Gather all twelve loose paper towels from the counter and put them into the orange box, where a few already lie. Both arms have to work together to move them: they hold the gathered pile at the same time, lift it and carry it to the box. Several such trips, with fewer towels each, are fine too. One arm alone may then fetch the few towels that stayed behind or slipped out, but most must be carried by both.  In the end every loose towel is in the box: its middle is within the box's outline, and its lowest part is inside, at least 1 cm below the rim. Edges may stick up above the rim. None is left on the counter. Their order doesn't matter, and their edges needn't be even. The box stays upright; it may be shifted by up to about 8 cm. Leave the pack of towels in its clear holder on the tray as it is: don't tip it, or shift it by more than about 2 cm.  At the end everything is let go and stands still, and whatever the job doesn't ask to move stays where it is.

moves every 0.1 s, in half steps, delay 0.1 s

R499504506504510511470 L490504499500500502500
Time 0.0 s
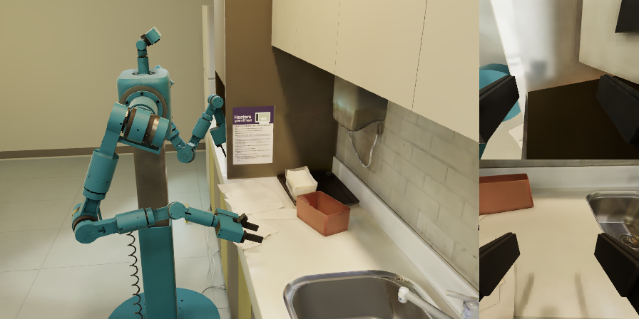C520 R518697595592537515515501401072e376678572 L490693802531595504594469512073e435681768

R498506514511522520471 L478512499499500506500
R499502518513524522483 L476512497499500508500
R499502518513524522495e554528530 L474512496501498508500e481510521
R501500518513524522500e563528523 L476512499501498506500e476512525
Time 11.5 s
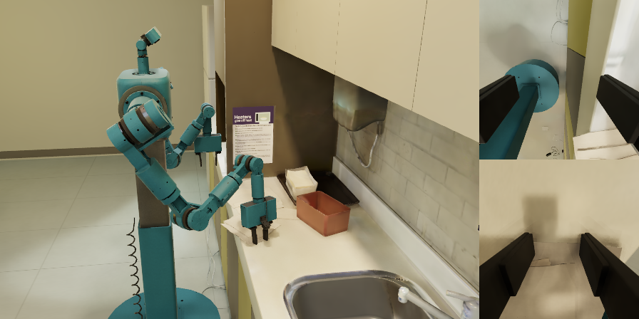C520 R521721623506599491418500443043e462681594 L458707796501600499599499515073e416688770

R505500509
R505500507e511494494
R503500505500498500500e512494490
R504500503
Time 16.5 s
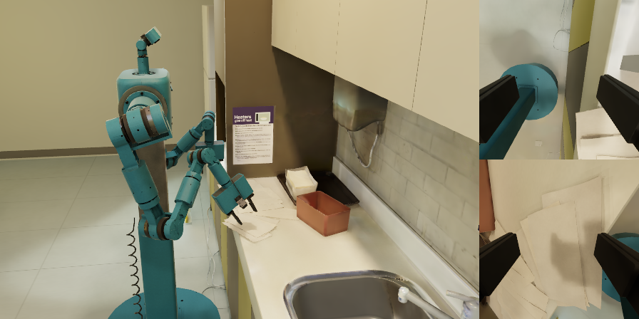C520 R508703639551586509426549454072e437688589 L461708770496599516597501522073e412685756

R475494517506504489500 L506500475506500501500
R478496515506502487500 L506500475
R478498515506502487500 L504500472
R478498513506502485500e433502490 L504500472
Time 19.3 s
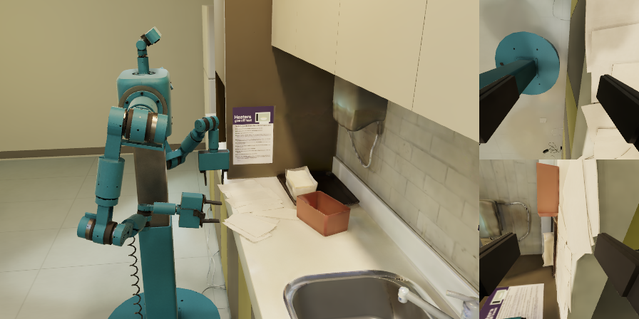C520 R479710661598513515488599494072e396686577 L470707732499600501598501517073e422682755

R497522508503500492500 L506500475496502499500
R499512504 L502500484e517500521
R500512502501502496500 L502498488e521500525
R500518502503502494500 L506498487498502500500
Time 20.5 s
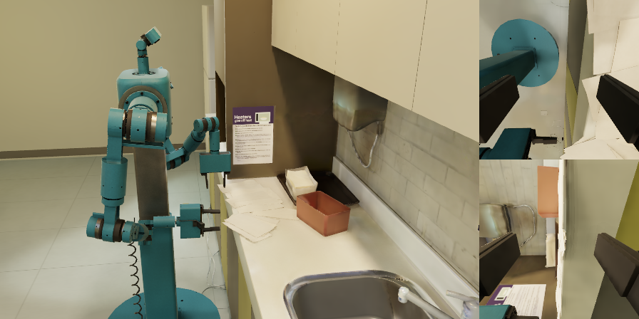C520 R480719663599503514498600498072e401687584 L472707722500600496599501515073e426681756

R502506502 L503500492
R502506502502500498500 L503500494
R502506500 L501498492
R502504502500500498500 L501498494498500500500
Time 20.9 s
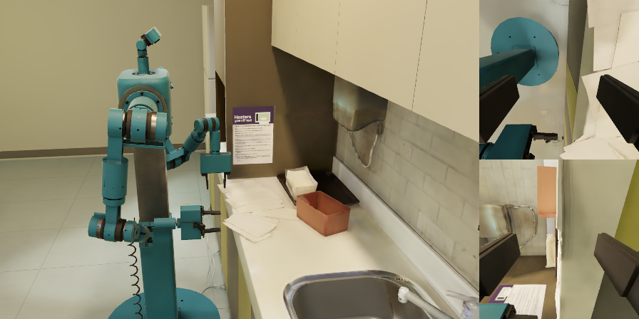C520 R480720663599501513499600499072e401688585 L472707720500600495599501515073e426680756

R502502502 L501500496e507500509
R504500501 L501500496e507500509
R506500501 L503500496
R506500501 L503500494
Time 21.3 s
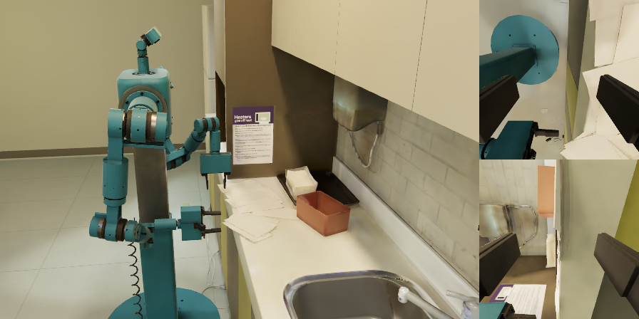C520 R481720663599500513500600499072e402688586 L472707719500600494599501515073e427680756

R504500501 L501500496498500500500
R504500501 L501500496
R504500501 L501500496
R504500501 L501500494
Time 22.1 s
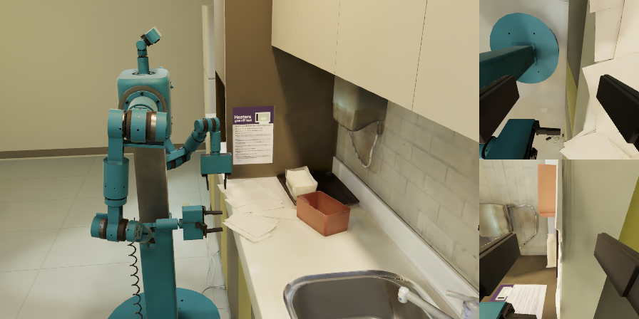C520 R482720664599500514500600499072e403688586 L473707717500600493599501515073e427680756

hold
hold
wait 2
R510500503500500500495
R519500507500500500495
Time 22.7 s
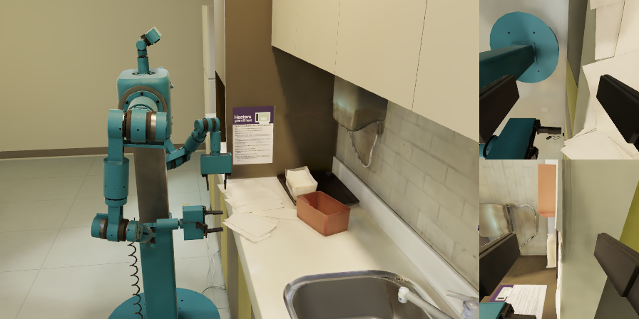C520 R483720664599500514500600499069e404688586 L473707717500600493599501515073e427680756

R514500504500500500494
R512500504500500500494
R513500506500500500494
R514500504500502500494
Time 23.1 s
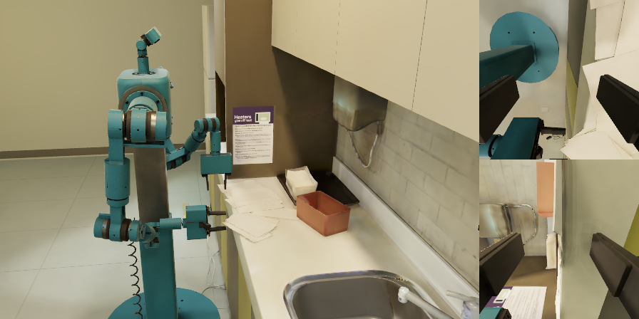C520 R486720665599500514500600499061e406688587 L473707717500600493599501515073e427680756

R514500504500500500494
R514500504500500500495
R512500502
R510500503
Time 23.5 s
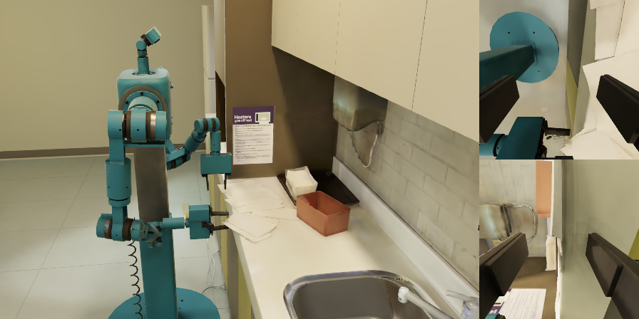C520 R489720666599500513500600500055e407689588 L473707717500600493599501515073e427680756

R508500503500500500495
R508500501500500500495
R508500501500500500494
R508500501500500500494
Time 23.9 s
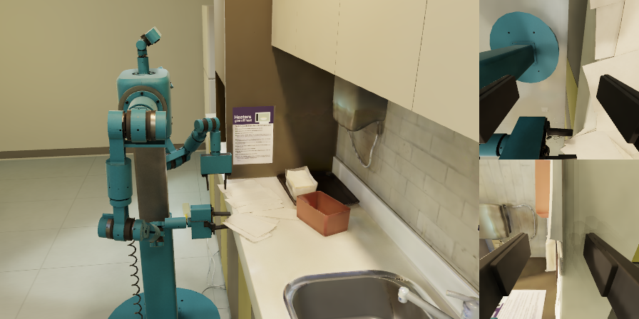C520 R491720666599500513500600500049e408689589 L473707717500600493599501515073e427680756

R508500501500500500494
R506500501500500500494
R504500503500500500494
R504500501500500500494
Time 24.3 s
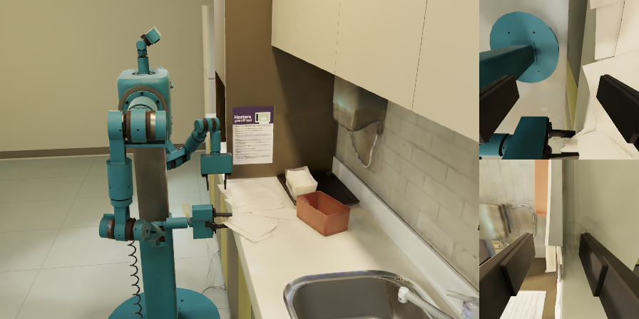C520 R492720667599500513500600500040e409689589 L473707717500600493599501514073e427680756

R504500501
R504500501
R504500501
R506500501
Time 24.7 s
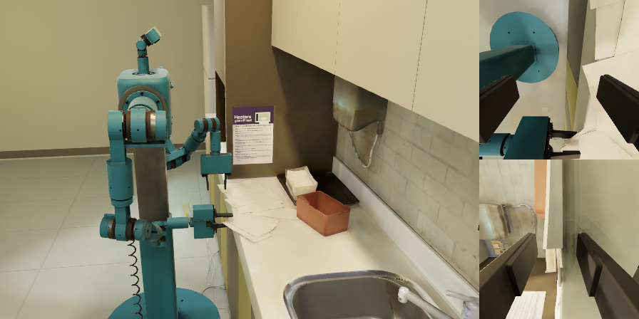C520 R493720667599500513500600500037e410689589 L473707717500600493599501514073e427680756

R506500501
R504500501
R504500501
R504500501
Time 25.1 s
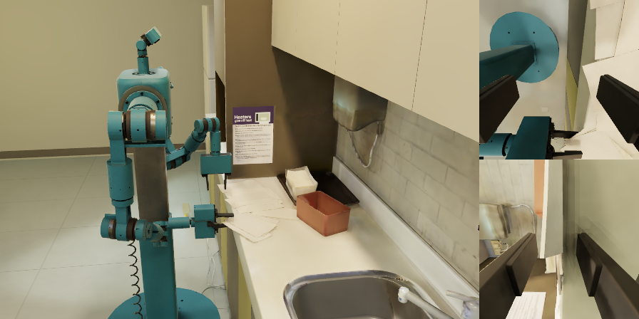C520 R494720667599500513500600500037e410689590 L473707717500600493599501514073e427680756

R504500501
hold
R502500500500500500495
R500500500500500500495
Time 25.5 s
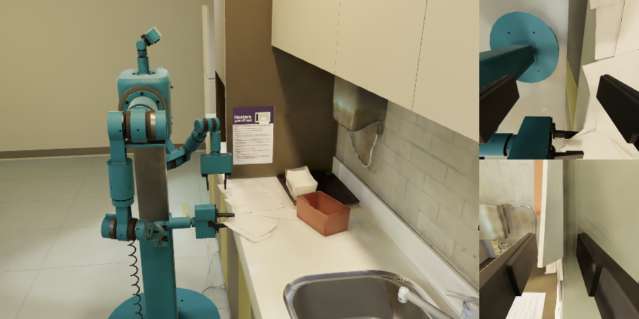C520 R495720667599500513500600500034e411689590 L473707717500600493599501514073e427680756

R500500500500500500494
R500500500500500500494
R500500500500500500494
R500500500500500500494
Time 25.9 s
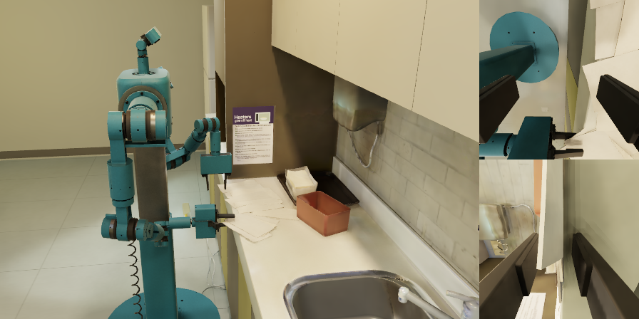C520 R495720667599500513500600500026e411689590 L473707717500600493599501514073e427680756

R500500500500500500494
R500500500500500500494
R500500500500500500494
R500500500500500500494
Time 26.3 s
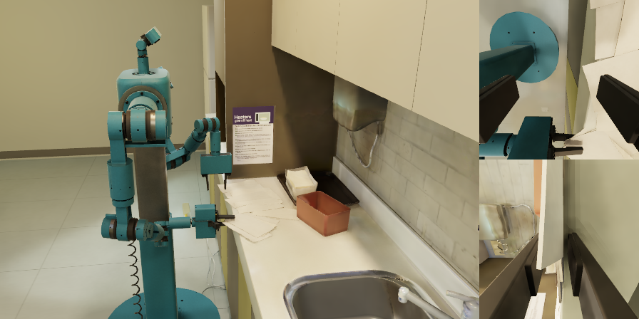C520 R495720667599500513500600500018e411689590 L473707717500600493599501514073e427680756

R500500500500500500494
R500500500500500500494
R500500500500500500495
R500500500500500500495
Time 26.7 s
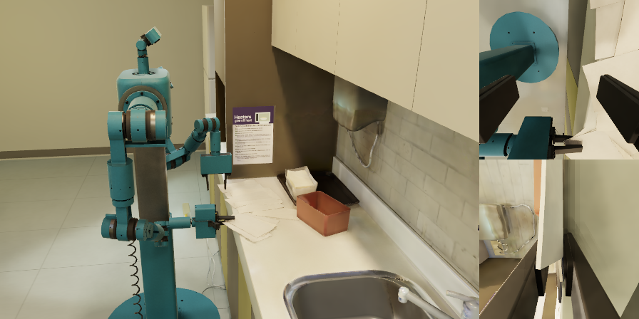C520 R495720667599500513500600500010e411689590 L473707717500600493599501514073e427680756

R500500500500500500495
R500500500500500500495
R500500500500500500495
R500500500500500500507
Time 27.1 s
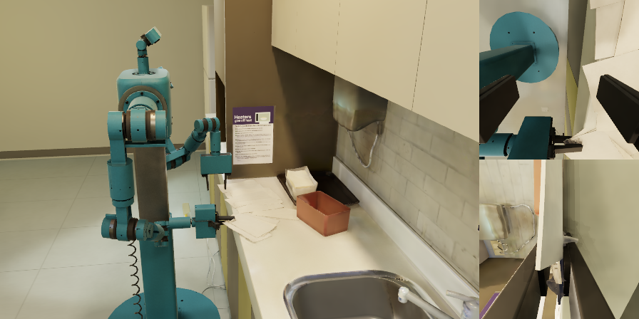C520 R495720667599500513500600500009e411689590 L473707717500600493599501514073e427680756

hold
hold
hold
R499500492500496500509 L504502488499502496495
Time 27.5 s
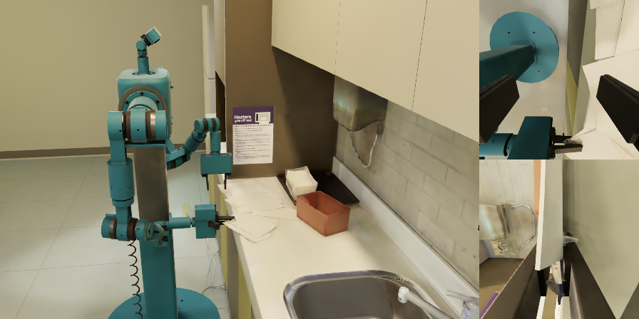C520 R495720667599500513500600500009e411689588 L473707717500600493599501514073e427680756

R498500484500494500500 L505504477497504492495
R499500480500492500500 L505506477495504491495
R499500480500492500500 L505508477495504493495
R499500480500494498500 L505508479497504493495
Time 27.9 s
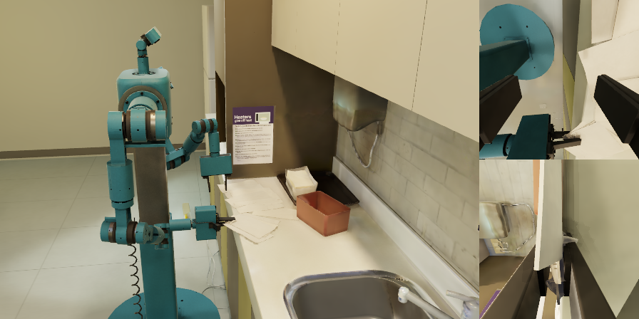C520 R495720663598500518500600499010e412689582 L475707711507599489599495512066e426680756

R499502482500492500500 L505506477495504491495
R499500480498492500500 L505506477495504491495
R499500478498494500500 L505508477497504492495
R499500480500494500500 L505508477497504492495
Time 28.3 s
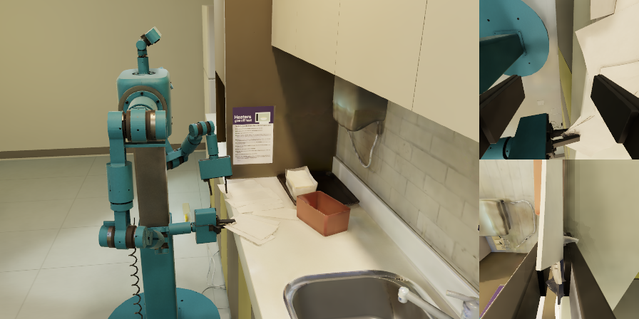C520 R495720659597500523500600499010e413688574 L477708706513598485599488509061e424681757

R499500480500492500500 L505506477495506491495
R499502480500490500500 L505506477495506491495
R499500480500490500500 L505508479497504492495
R499500480500488500500 L505508477497504492495
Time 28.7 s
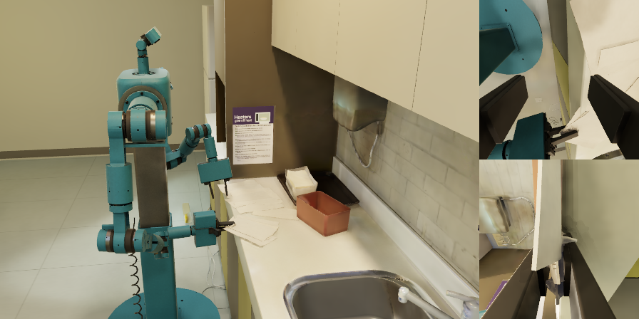C520 R494720655595501530500600499010e415687565 L478710701520596482598481506055e422682758

R499500480500486500500 L505508477495504491495
R499500480498484500500 L505508479495504491495
R499500480498484500500 L505506479497504493495
R499502480500486500500 L505506477497504493495
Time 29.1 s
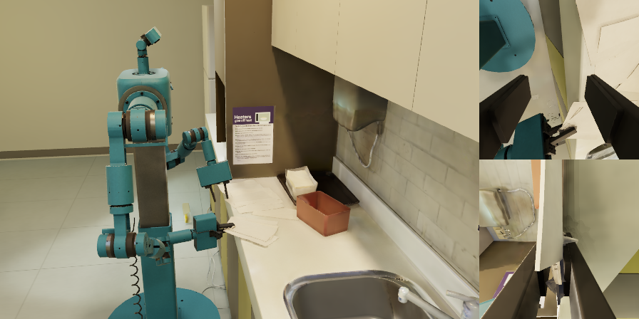C520 R494720651591501541500600499010e419684555 L480711696525594478597475504049e420683759

R499500480500486498500 L505508477495504491495
R497500479500486498500 L505508477495506491495
R497502479498486500500 L505508477497506492495
R499500480498486500500 L505510479497504492495
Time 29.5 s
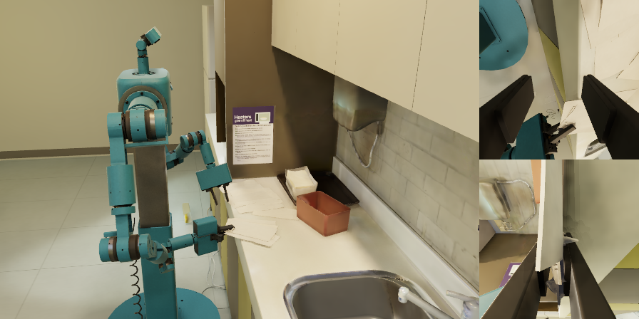C520 R493720647586500551500600499010e424680546 L482712690531591473595468501043e419684760

R499500480500486500500 L505512479495504491495
R497500479500484500500 L505514480497504493495
R499500480498484500500 L505514480499502496495
R499500482498482500500 L505514480498500498495
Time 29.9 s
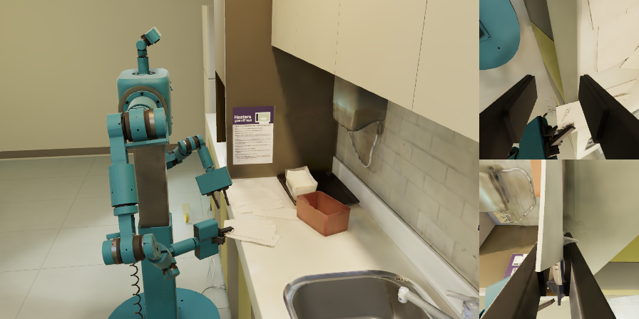C520 R493720644579500561500600499010e430675537 L483715685535589470593463499037e417684761

R496500483500478500500 L505516482500500500495
R499500482500476498500 L507518483500500500495
R499500482498474498500 L507518483500500500495
R499502482498474500500 L504520484
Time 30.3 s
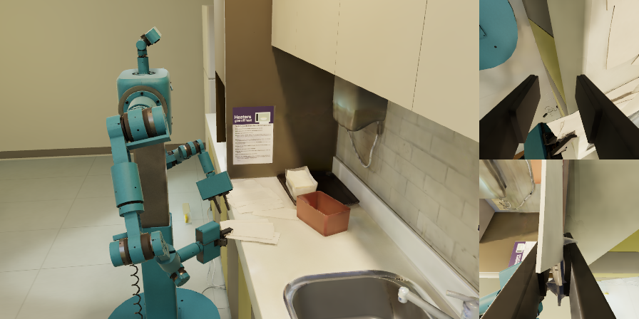C520 R491719641566500575500600500010e438668530 L484719682535589470593463499031e417684760

R499500482500476500500 L504520484
R498498484500476498500 L504520486
R498500484498474498500 L506520485
R498500484498474498500 L506520485
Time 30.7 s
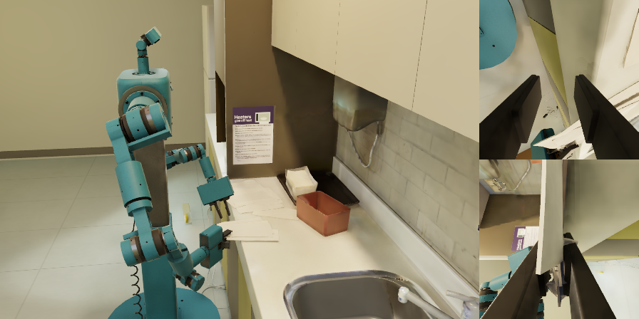C520 R490720638550500587500600500010e448662526 L485724678535589470593463499030e417684758

R501498482500476500500 L504518484e492498485
R501500490500486500500 L503510492e490500488
R501500504 L501502494
R498500516 L499500492
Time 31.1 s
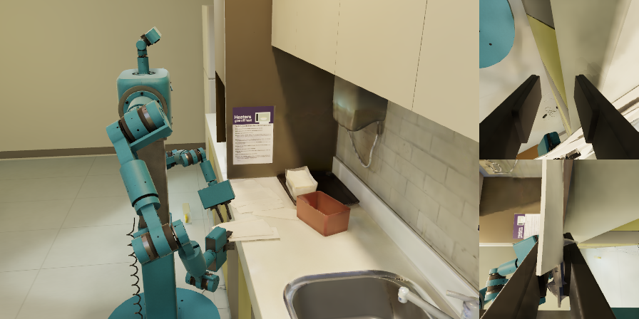C520 R491719636540499592501600500010e454658525 L486726676535589470593463499030e417683755

R497500520 L501500490
R497500518 L501500490
R499498510 L501500494
R499498510 L501500496
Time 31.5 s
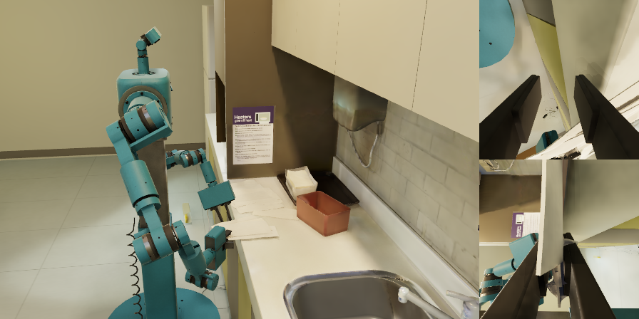C520 R490720639540500592500600500010e454659526 L486726674535589470593463499030e417683754

R498500514 L501500494
R498500512 L501500494
R499500510 L501500496
R499500510 L501500496
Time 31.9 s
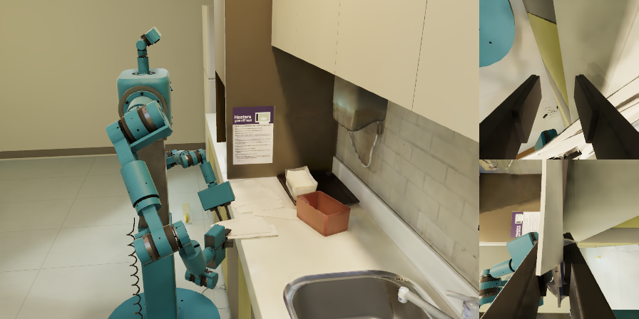C520 R489720641540500592500600500010e455660527 L486726673535589470593464499030e417682753

R499500510 L501500494
R499500508 L501500494
R499500508
R499500508 L500500498
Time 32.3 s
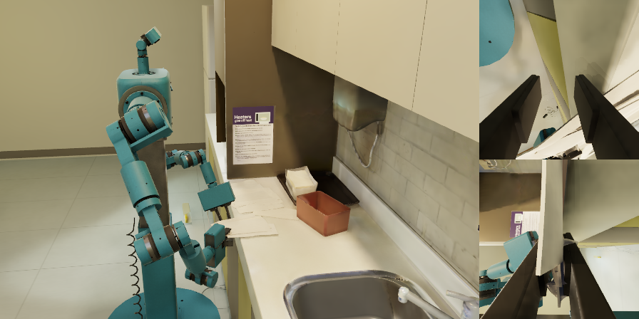C520 R489720643540500592500600500010e455660528 L486727672535589470593464499030e417682753

R499500506 L501500496
R499500506
R499500506 L500500498
R499500506 L501500496
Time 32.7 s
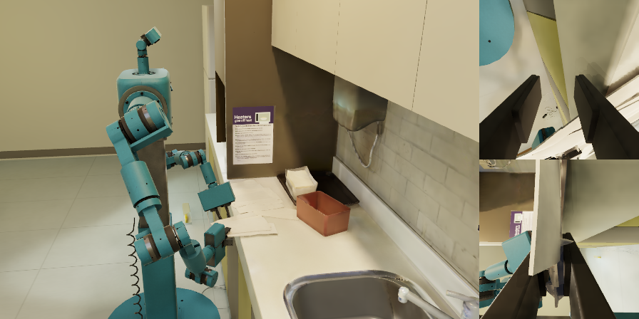C520 R489720644540500592500600500010e455661529 L486727672535589471593464500030e418682752

hold
R499500504
R499500504 L501500496
R499500504 L501500496
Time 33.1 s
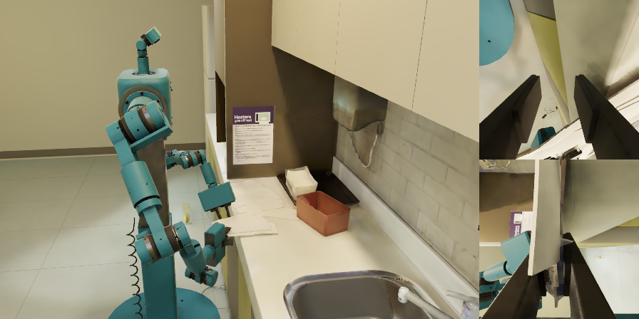C520 R489720645540500592500600500010e455661529 L486727672535589471593464500030e418682752

R499500506
R499498506 L501500496
R497500506 L501500496
R497500504 L501498496
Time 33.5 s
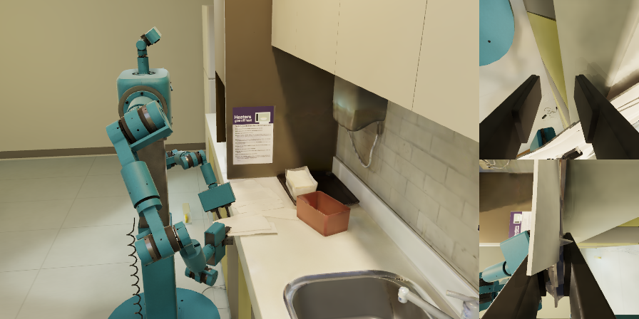C520 R489720646540500592500600500010e455662530 L487727672535589471593464500030e418682752

R499500504 L499498496
L499500496
hold
hold
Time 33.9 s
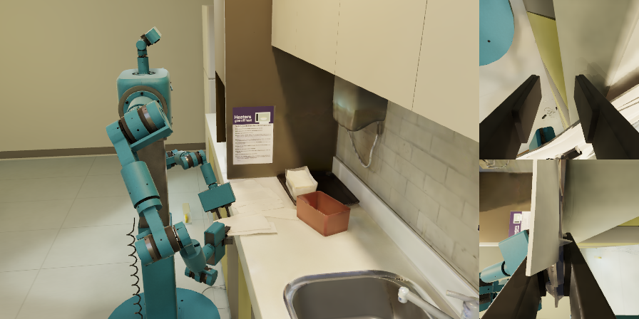C520 R489720647540500592500600500010e455662530 L487727671535589471593464500030e418682751

hold
hold
hold
hold
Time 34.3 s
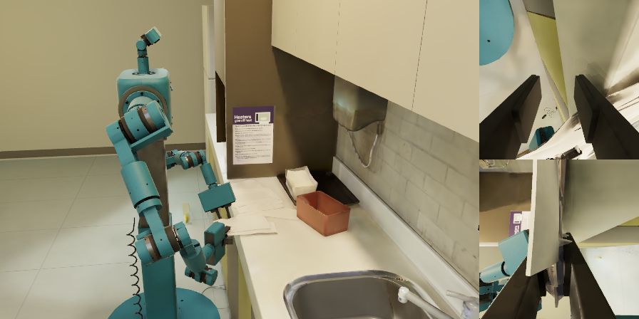C520 R489720647540500592500600500010e455662530 L487727671535589471593464500030e418682752

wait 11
L491498505
L480496509
L475498506500504502500
L473500504499508504500
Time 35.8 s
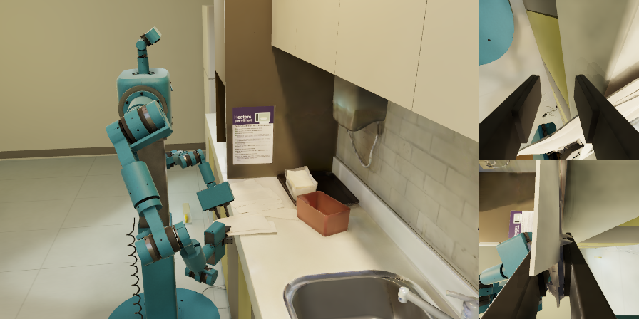C520 R489720647540500592500600500010e455662530 L484725671534589469593463498030e417682752

L474500500501512508500
L474500496501514510500
L475500494501514510500
L476500497501514510500
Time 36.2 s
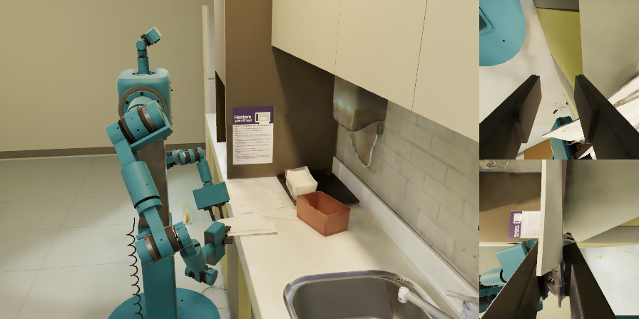C520 R489720647540500592500600500010e455662530 L477726671524591467595470488030e418682754

L476498497501514510500e532494517
L476498497501514508500e540494520
L476500497501516508500
L476498497501514510500
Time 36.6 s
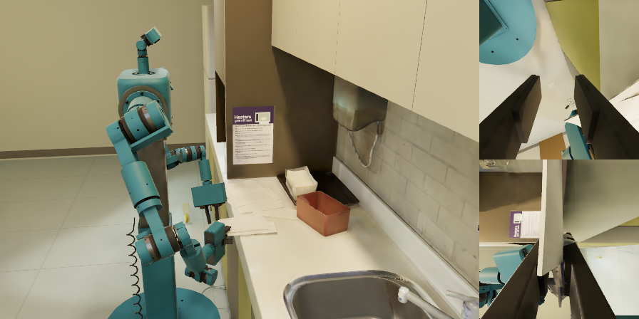C520 R489720647540500592500600500010e455662530 L471725669513593464594477476030e423681755

L476498497501514510500
L476498497501514508500e540488516
L476500497501514510500e548486519
L480500499503516510500
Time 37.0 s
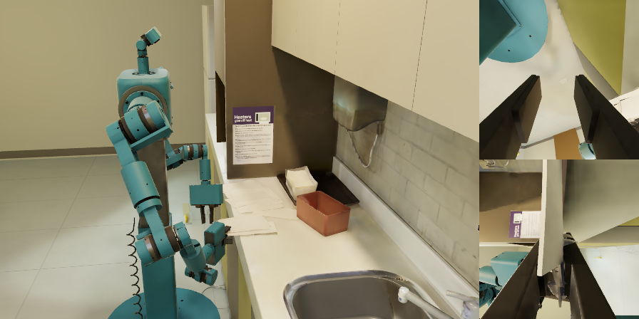C520 R489720647540500592500600500010e455662530 L465725668501593464593485465030e428679756

L481500489501514508500
L484498482501512506500
L493498479501506504500e537480497
L500498476e538480500
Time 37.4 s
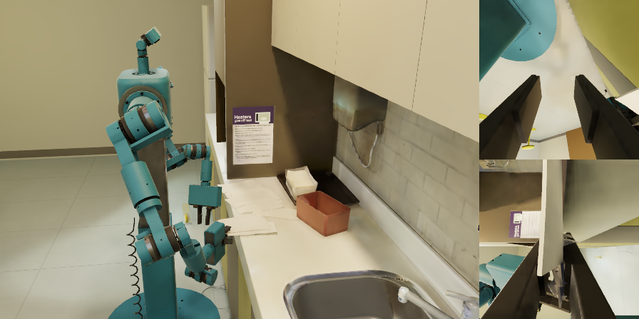C520 R489720647540500592500600500010e455662530 L461724664493593464590490457030e433677755

L505500479
L505500477
L506500475
L509500477e531478492
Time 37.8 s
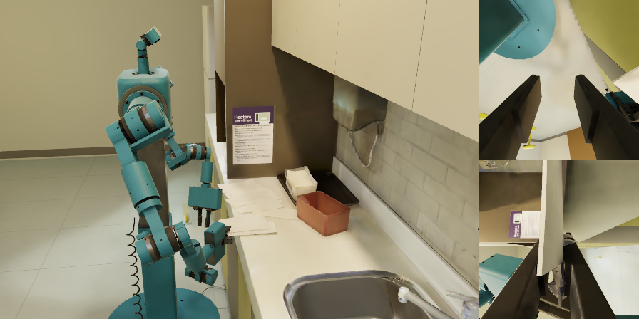C520 R489720647540500592500600500010e455662530 L462725659493593465590490457030e439673753

L514500488e540478506
L524500501
L524500503
L522500503
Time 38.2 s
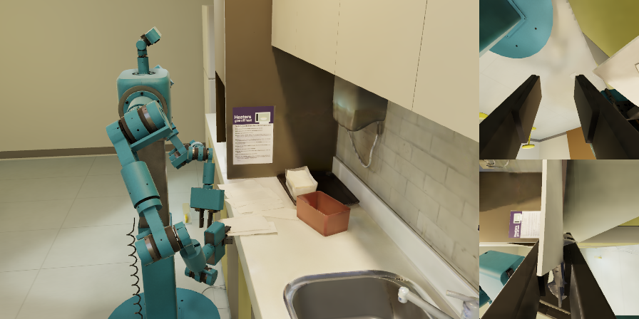C520 R489720647540500592500600500010e455662530 L465725658493593465590490457030e444669753

L520500505e531482513
L520500503e534480513
L523500505
L521500505
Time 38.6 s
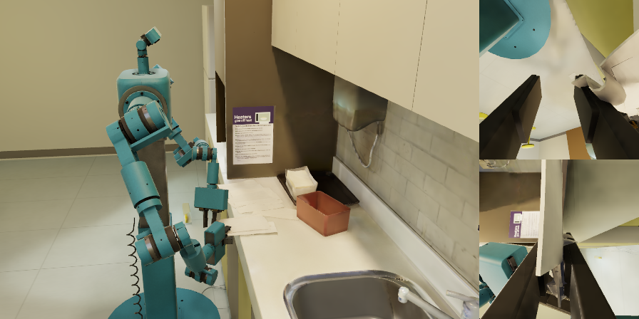C520 R489719647540500592500600500010e455662530 L469725658493593465590490457030e448667754

L512500504
L504500501e511494506
L497500504e512494512
L494502511
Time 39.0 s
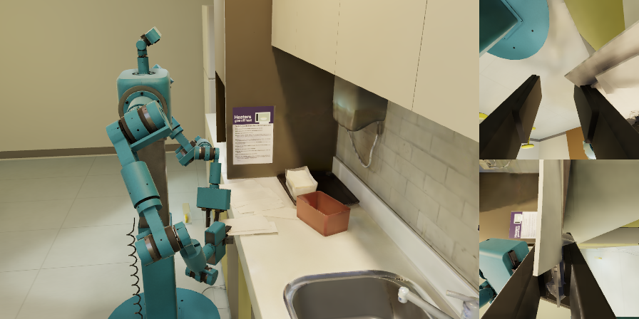C520 R490719647540500592500600500010e455662530 L471725658493593465590490457030e450666755

L489502517
L485500518
L491498521494502489500
L499498524487502478500
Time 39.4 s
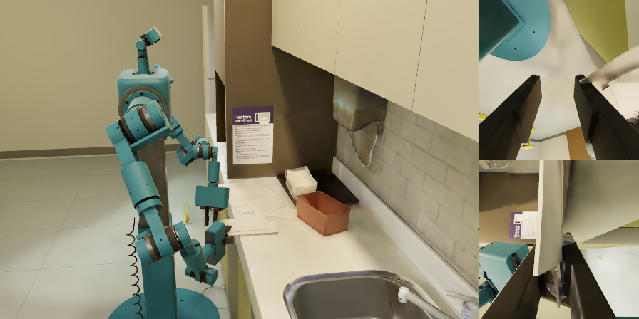C520 R490719647540500592500600500010e455662530 L469724662497593463589485456030e449668761

L500498528485502478500
L500500530485502478500
L502500529487502478500
L502500529487502478500
